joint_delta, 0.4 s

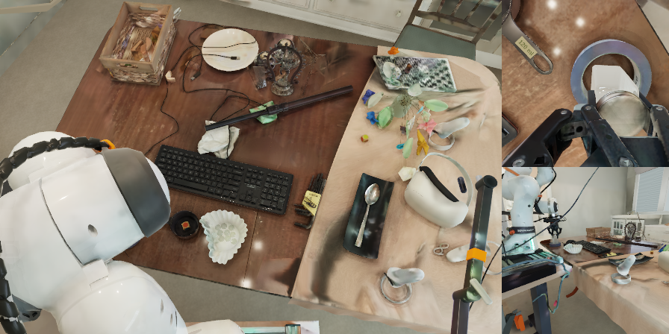R joints 16 15 17 -149 -18 164 10, 351 257 84, 0 0 -100, -63 78 0, 44. Camera 34 -129 1065, 45 1 -89, 0 -100 0

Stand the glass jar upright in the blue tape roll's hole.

R509511490505487506511460
